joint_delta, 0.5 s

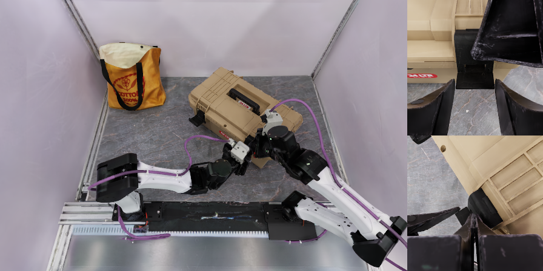R joints 39 46 47 -35 10 26, 210 -141 213, 73 40 -55, 29 -92 -28, 0. L joints -78 93 48 33 -35 -7, 187 -114 179, 74 -65 -17, -66 -75 0, 50. Camera -166 9 954, 49 3 -87, 1 -100 -3

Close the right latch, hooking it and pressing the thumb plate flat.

R471501492506480475500 L491537445603492517493
